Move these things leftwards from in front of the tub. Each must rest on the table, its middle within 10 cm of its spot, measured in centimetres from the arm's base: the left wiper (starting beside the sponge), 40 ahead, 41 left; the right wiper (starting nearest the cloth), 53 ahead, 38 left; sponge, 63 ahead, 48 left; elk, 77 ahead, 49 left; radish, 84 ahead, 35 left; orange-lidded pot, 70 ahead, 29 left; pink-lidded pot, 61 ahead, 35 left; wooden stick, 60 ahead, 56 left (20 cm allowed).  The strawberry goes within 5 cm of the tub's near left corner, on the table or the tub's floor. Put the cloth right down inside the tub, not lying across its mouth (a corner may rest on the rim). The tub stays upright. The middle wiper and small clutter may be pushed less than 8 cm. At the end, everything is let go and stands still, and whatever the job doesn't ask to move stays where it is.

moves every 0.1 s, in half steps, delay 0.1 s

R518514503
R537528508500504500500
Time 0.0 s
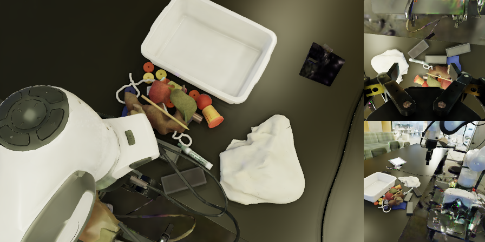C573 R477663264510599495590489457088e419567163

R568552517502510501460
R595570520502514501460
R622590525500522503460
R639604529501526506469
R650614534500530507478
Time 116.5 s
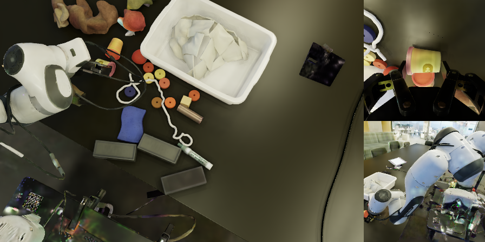C573 R440752368537585537587482455067e398622264

R498502499499500502512
R498500496
R498498496
R498498496
R498498496
R498498496
R498498496
R498498496
R498498496
R497496498
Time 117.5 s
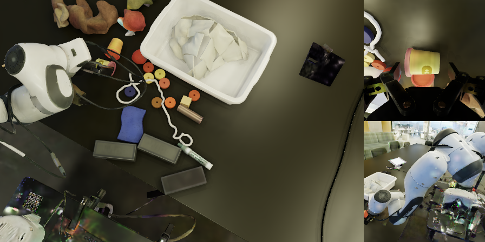C573 R440752368537585537587482455083e398623264

R497496498
R497496498
R500498497
R501500496
R501500496
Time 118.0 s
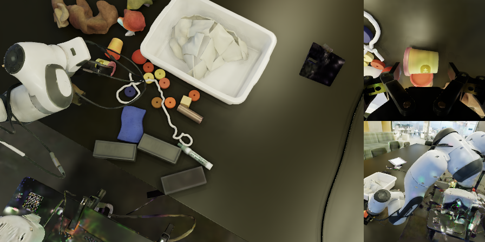C573 R439752369536586537588483455083e398622264

R501500496
R501500496
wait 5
R492480491
R483460482
R495448451497496500500
R510440422493494502500
R547452385479480511500
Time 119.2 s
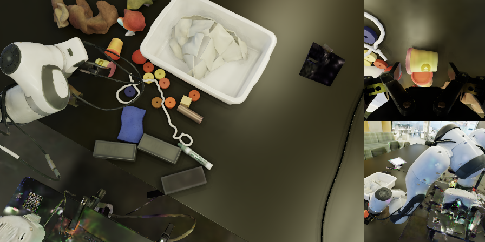C573 R438749365535587536588483456083e400617263

R574466360466468522500
R587478350456458534500
R594474358452452539500
R589470377458454538500
R582478384462458534500
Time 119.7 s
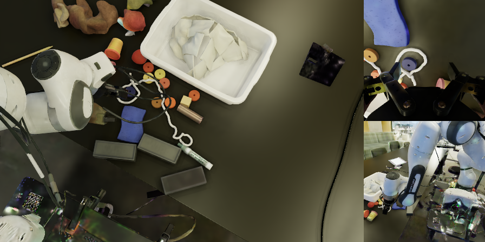C573 R451748340516597516597487478083e424596264

R564496400469468524500
R545518411477476517500
R528532431486486509500
R521538446492494504500
R517532465
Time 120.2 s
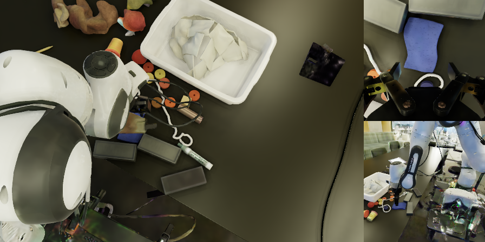C573 R462746323500600501600500498083e451587260

R513524483
R514520495
R513518500
R514518501
R514518501
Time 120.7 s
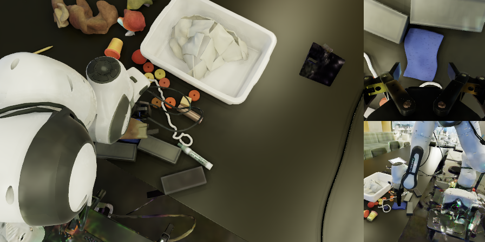C573 R462747319499600499600501500083e452587260

R514516501
R512516504
R506512505
R502506507
R501502508
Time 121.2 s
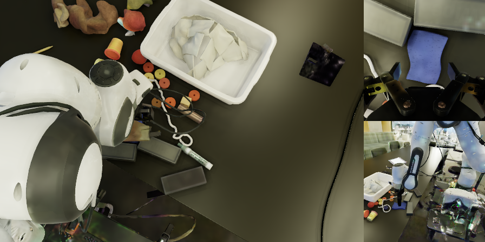C573 R464749319499600500600501498083e453588261

R501498508
R501498506
hold
hold
hold
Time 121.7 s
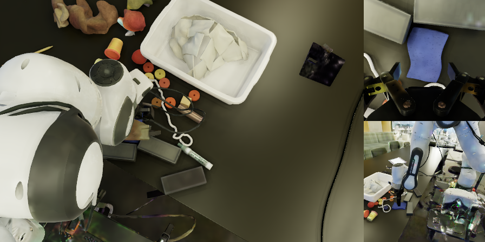C573 R464750320500600501600500498083e453589261

hold
R502514504
R501528511
R503540510
R502548507
R504546505
R502542507
R502534507
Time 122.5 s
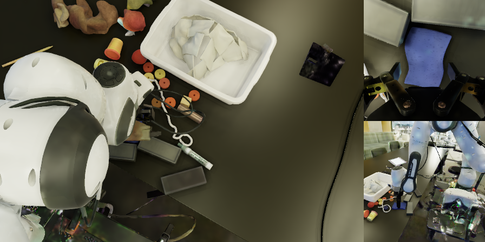C573 R464756320499600499600501498083e454594265

R502526507
R502516501
R500508493
R500502493
R501500496
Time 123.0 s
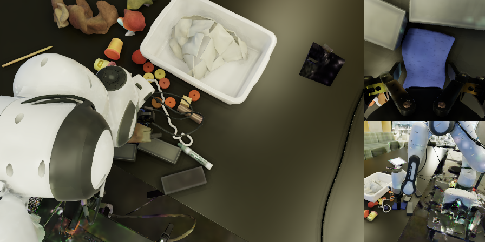C573 R464760320499600499600501498083e454597267

R501498496
R501496496
R501496496
R501496496
R500498493500500500460
R500498493498500499460
R499496494498500499460
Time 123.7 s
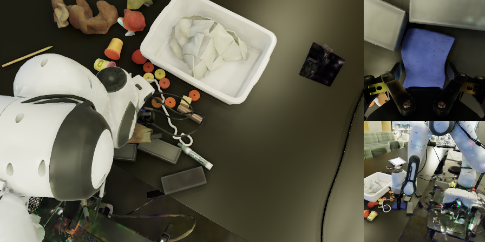C573 R464760320500600500600500498076e454598267

R500496497500500500460
R500496497500500500460
R500496497500500500460
R500496497500500500460
R500496497
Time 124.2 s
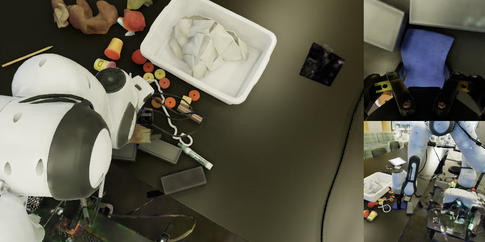C573 R464761320500600500600500498070e454597267

R498496499
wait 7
R502480501
R502460501
R491428511
R481404518
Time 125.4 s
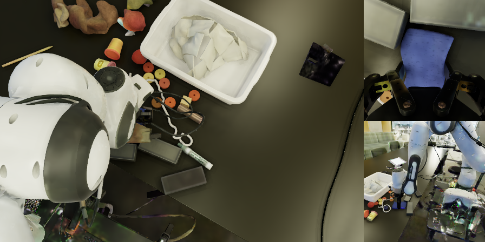C573 R464758321500600501600500498070e453595266

R450402545494496501490
R425408571494492501490
R402436599494488501490
R390462617494486501490
R389490629494486501490
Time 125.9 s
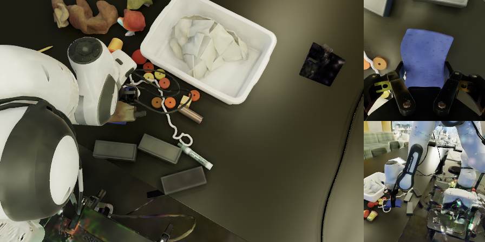C573 R452741332500600502600500502070e446587261

R391508636494486501490
R393526643494486501490
R395536647494486501490
R401546643494486501490
R404552638496486499490
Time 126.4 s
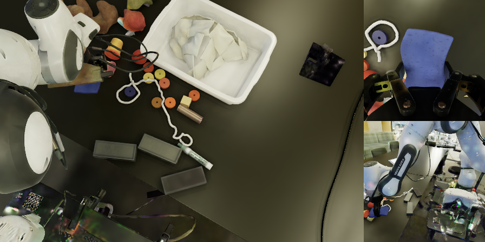C573 R431737355500600502599500512070e437595266

R417564625496488499490
R427576613496490499490e481660558
R445590591496494499490
R461598574
R481598554
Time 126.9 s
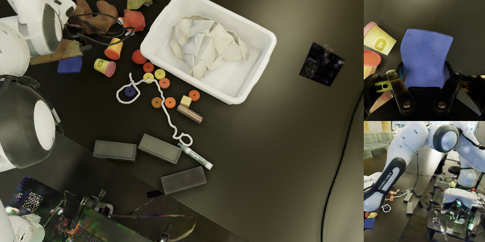C573 R415744373500600501598499519069e431613274

R491594538
R498578526
R501562518
R501542511
R501528508
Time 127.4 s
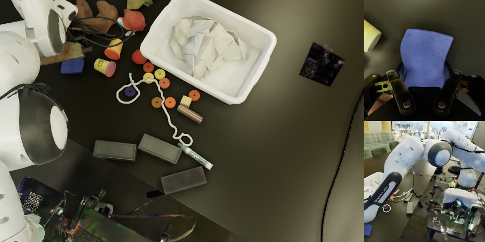C573 R413756378501600502598499519069e429628277

R504520505
R503518502494502501490
R504518501494502501490
R503520500494502501490
R503516502496502502518
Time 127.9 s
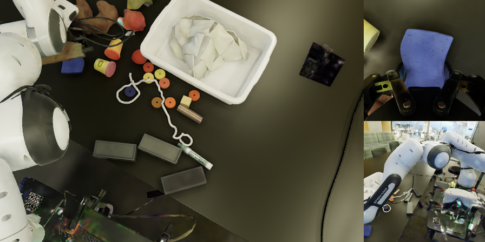C573 R413757378501600501598499519069e429630277

R501510506499502502518
R502502507500500503518
R502496507500500503513
R500494503
R500494500
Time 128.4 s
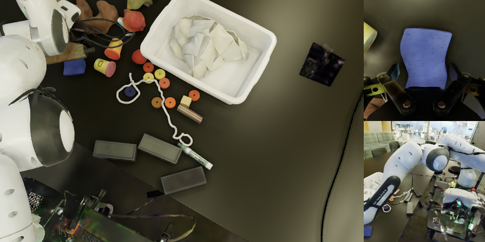C573 R413759379500600500598500518087e430634278

R498498496
R498500496
R499500494
R501500496
R501500496
R501500496
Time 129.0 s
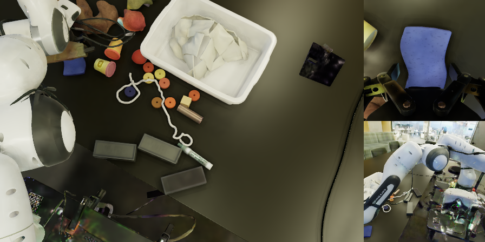C573 R413759379500600500598500518087e430634278

R501500496
R501500496
hold
hold
hold
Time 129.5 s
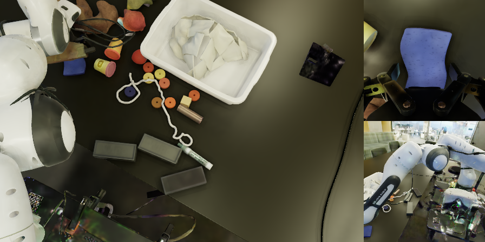C573 R413759378500600499598500519087e430634278

R500496500
R500496500
R500496500
R500496500
R500496500
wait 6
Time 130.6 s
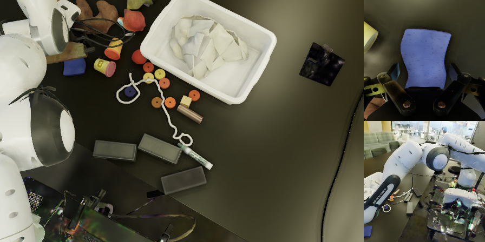C573 R413759378500600499598500519087e431632277

R502478501
R502456501
R518430483501504498500
R532412464500508500500
R566424424498522499493
R591440391497536500493
R610462363499548502494
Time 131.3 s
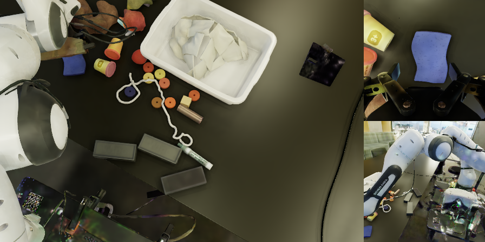C573 R418748375501600500599499515083e432620276

R618476349498556503500
R616484342498560503500
R609484344500562503500
R604484351500564503500
R601482355500566503500
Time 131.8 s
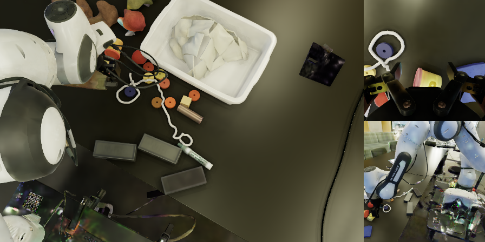C573 R442746351501600499598499481080e439599269

R601482361500568503500
R602484367503568502500
R602484369503568502500
R602486374503566502500
R604486378503566502500
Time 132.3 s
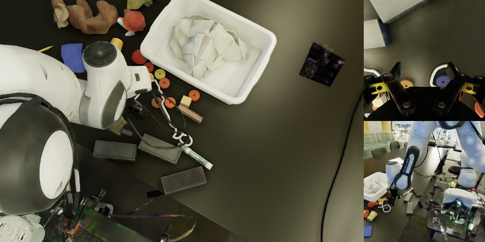C573 R466746321501600498580498440080e447587261

R603486382504566501500
R605486386504564501500
R603488388504562501500
R600488395503558502500
R596490405503554502500
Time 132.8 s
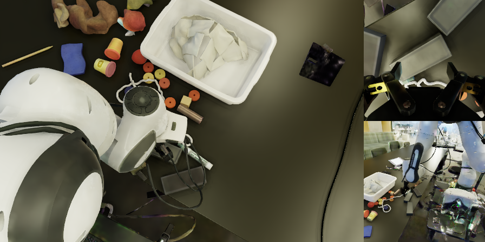C573 R486745298501600498554498416080e457582254

R585490422504546501500
R575492434504540501500
R560494451506528502500
R552496462506522502500
R543498477506512502500
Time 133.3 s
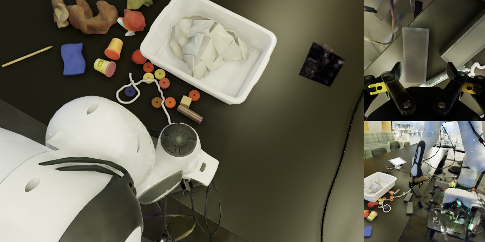C573 R502745278500600497529497404080e467579248

R536500490506506502500
R521498506
R511498519
R506498525
R504498528
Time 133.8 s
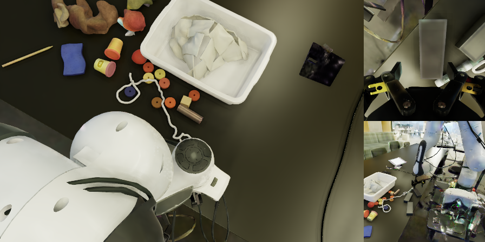C573 R507745272500600497525498403080e472579245

R504498528
R505498526
R506498522
R507498518
R506500512
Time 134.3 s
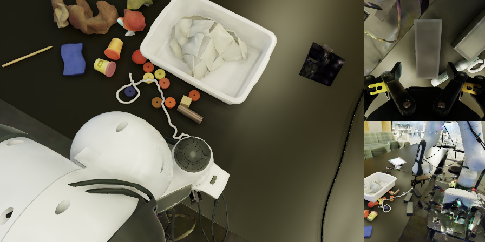C573 R507744274500600499525499403080e472579245

R505502506
R500504503
R498504499
R497506498
R497506498
R497506498
R497506498
R497504498
hold
